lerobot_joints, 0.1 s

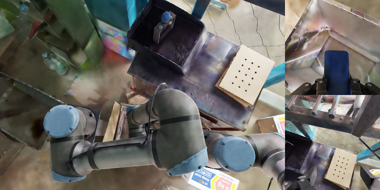R joints -74 -53 -111 -79 84 14, 367 -372 1042, 48 0 -88, 0 -100 0, 88. L joints -161 -155 -135 6 101 -104, 16 10 317, 12 29 -95, 53 -83 -18, 37. Camera 3 14 1527, 20 4 -98, 19 -98 0
{"right_j1.pos": -74.0, "right_j2.pos": -53.4, "right_j3.pos": -111.2, "right_j4.pos": -78.6, "right_j5.pos": 83.6, "right_j6.pos": 14.0, "right_grip.pos": 100, "left_j1.pos": -160.8, "left_j2.pos": -155.4, "left_j3.pos": -134.6, "left_j4.pos": 5.8, "left_j5.pos": 100.8, "left_j6.pos": -103.8, "left_grip.pos": 42}

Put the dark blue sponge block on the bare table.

{"right_j1.pos": -74.0, "right_j2.pos": -53.4, "right_j3.pos": -111.2, "right_j4.pos": -78.6, "right_j5.pos": 83.6, "right_j6.pos": 14.0, "right_grip.pos": 100, "left_j1.pos": -158.9, "left_j2.pos": -141.1, "left_j3.pos": -137.6, "left_j4.pos": -5.0, "left_j5.pos": 100.3, "left_j6.pos": -107.5, "left_grip.pos": 0}
